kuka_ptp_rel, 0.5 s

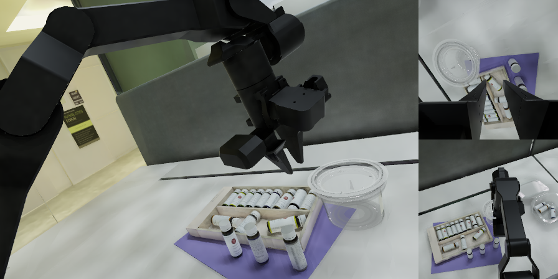R joints -22 130 124 -76 0 91, 437 -180 177, 13 -6 -99, -91 40 -15, 24. Camera 74 -336 359, 75 61 -25, 51 -78 -37

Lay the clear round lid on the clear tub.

END
